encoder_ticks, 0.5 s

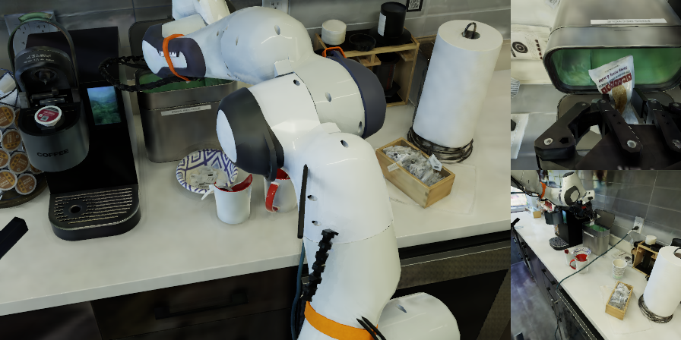R joints 20 27 -8 -87 -3 149 12, 808 179 276, 57 5 -82, -6 100 2, 36. Camera -376 210 974, 74 -11 -66, -15 -99 0
2273,2352,1958,1055,2009,3744,2186,36

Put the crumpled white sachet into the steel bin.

2286,2397,1954,1126,1992,3743,2202,0
